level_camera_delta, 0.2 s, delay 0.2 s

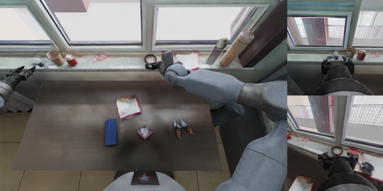R 56 687 559, -28 60 75, 94 0 35, 103. L -666 657 492, 1 38 92, 100 0 -1, 65. Camera 906, 0 91 43, 100 1 0

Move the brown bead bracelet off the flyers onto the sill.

R495517520 L499501500500500500499
